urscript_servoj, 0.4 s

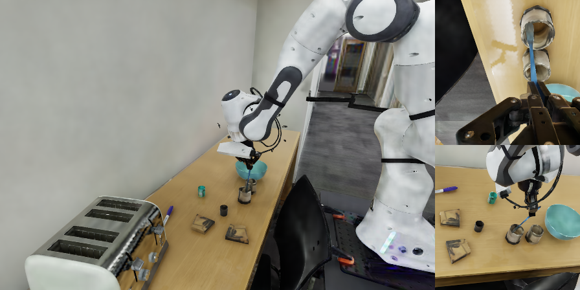R joints 31 21 -40 -133 -16 141 102, 479 -150 168, -15 -36 -92, 98 -15 -10, 7. Camera 240 706 607, 39 -85 -37, -90 -43 2
servoj([0.5389, 0.3665, -0.6968, -2.3186, -0.2837, 2.4672, 1.7757])
rq_move(235)

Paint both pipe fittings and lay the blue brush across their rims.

servoj([0.4847, 0.3947, -0.6973, -2.2853, -0.2731, 2.4349, 1.7113])
rq_move(254)
